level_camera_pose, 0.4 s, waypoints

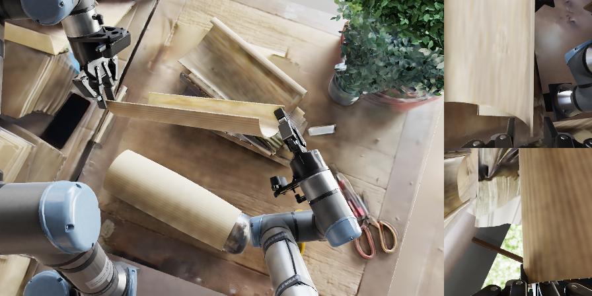R 139 925 311, -41 7 91, -38 -92 -10, 9. L -274 915 343, 12 75 -65, -40 -56 -73, 33. Camera 1254, 0 97 24, 100 0 0
R535731328459507591462408490009 L431729336512575435460444427033

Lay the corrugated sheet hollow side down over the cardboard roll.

R530739312465528589478405522000 L416710340512575435460444428033
